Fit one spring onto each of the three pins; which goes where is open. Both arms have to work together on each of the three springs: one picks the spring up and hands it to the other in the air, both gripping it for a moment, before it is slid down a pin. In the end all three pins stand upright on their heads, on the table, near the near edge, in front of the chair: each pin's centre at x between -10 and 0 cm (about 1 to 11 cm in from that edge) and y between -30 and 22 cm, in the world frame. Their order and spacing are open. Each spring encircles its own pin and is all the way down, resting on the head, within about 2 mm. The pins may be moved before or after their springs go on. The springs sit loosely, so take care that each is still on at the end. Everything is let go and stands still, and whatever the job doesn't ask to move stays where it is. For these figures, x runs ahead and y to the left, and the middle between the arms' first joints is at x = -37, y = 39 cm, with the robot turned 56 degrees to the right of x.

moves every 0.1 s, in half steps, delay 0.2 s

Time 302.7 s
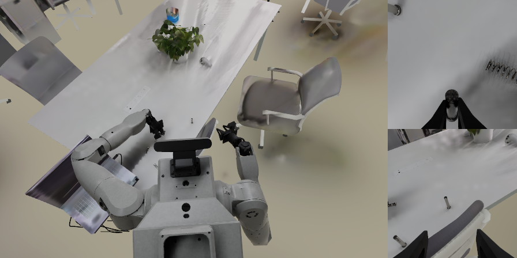C561 R536778410444530577583521552047e575794265 L442822422539591488411533468011e365738341

R488470525493484485500 L547488518473478488490
R486472525491486485500 L547490518473480488490
R486474525489488485500e570472583 L549490518475480488490
R488474527489488483500e580462588 L551490518475478486490
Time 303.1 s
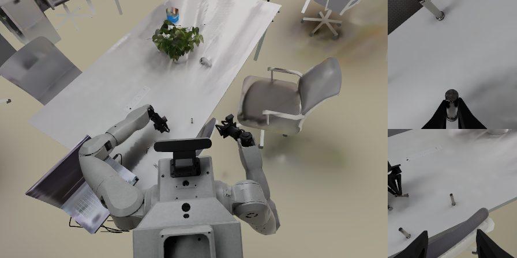C561 R533773413439540568578517560047e588792278 L451820425550584478421533448011e373740348

R492478529490490477500 L549490516473478486490
R495476534492494477500 L547494514471480488490
R491484533490496475500e644376615 L547502512471480488490
R487490535484496471500e643354633 L551500514473478486490
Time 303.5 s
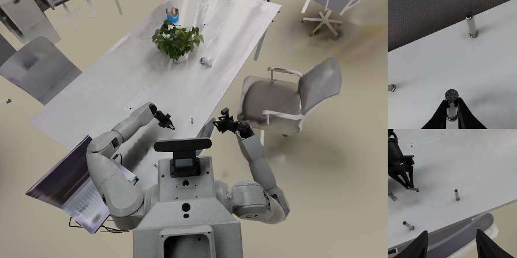C561 R529769417438550560575515565047e602785293 L460817428561574471434528430011e380743352

R491490541484498467500e631340648 L551500512473478486490
R496486548483502463500e619328657 L547504510471480486490
R500494552481506460500e600322662 L547510510471480486490
R500502552479508458500e584316667 L549514510471480488490
